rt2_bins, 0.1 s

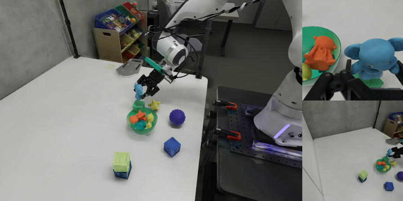R 612 -82 118, 55 65 -53, 78 -63 3, 69. Camera 347 554 663, 22 -73 -65, -96 -29 0

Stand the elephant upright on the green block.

0 128 128 125 128 128 128 168
